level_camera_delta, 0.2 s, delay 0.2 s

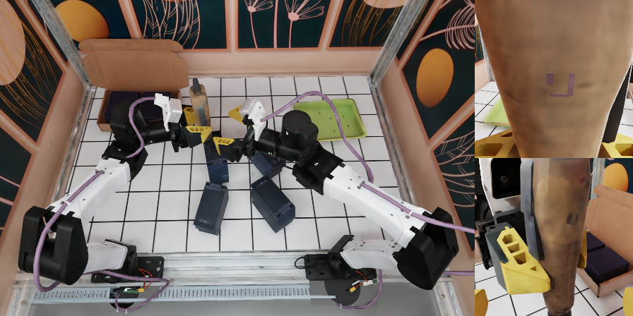R -29 605 428, -90 9 42, 42 3 91, 78. L -80 627 457, 98 -1 21, 20 -3 -98, 36. Camera 939, 0 87 49, 100 0 0

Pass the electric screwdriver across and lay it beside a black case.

R497481505505503505501 L500500501500500500464
